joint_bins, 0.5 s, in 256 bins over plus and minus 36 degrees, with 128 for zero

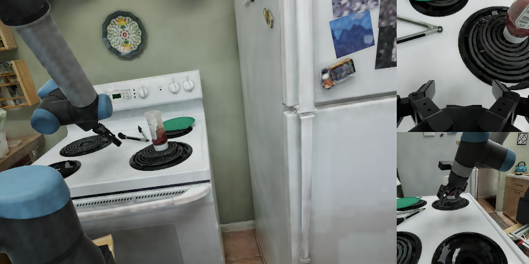R joints -183 -68 122 -163 -117 50, 558 -9 78, 27 -47 -84, -85 -52 2, 85. Camera -404 -271 420, 93 -6 -35, -12 -98 -14

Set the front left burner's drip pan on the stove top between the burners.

152 134 92 226 166 172 255
